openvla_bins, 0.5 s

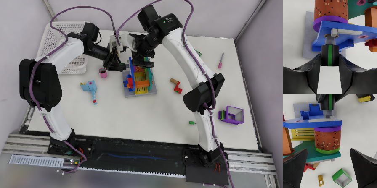R -1 -161 773, -50 25 83, -13 -97 22, 85. L -99 -133 830, 86 22 46, 16 74 -66, 32. Camera 829, 1 -46 -89

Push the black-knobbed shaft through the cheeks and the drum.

128 128 129 127 129 128 255 136 128 127 130 131 127 0
